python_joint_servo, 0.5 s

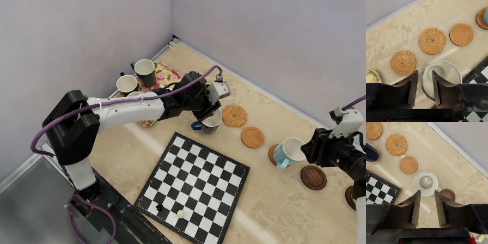R joints 7 119 114 -44 -24 -26, 519 -185 190, 53 48 -70, 67 -74 0, 34. L joints -16 109 73 -3 10 10, 481 145 104, 69 -38 -62, -50 -86 -2, 34. Camera 142 -1 762, 32 27 -91, 62 -78 -1
right.servo_j([0.117, 2.084, 1.997, -0.773, -0.425, -0.462])
right.gripper.move(0.034)
left.servo_j([-0.274, 1.895, 1.274, -0.055, 0.181, 0.180])
left.gripper.move(0.034)

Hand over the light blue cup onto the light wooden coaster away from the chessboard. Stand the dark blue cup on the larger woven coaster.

right.gripper.move(0.035)
left.servo_j([-0.275, 1.892, 1.262, -0.025, 0.180, 0.180])
left.gripper.move(0.000)
